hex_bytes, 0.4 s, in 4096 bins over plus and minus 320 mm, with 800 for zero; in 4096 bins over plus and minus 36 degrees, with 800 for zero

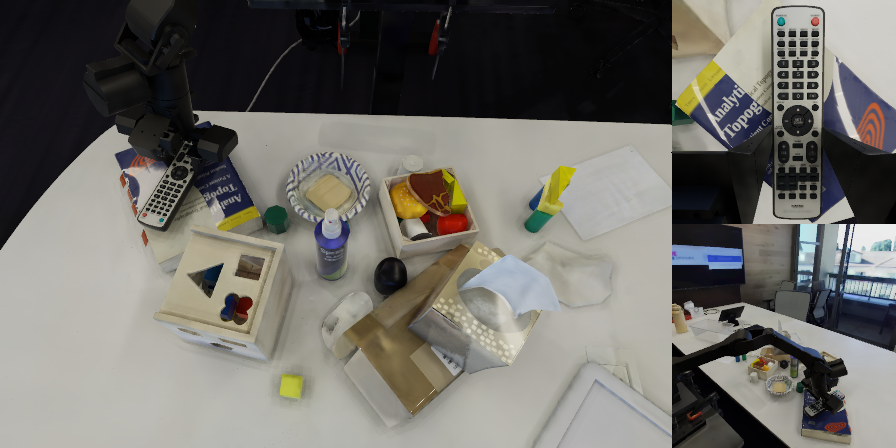R -259 614 421, -10 96 -28, -94 0 33, 44. Camera 693, 0 89 45, 100 0 0

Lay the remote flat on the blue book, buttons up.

7F37FE82A800800800FFF
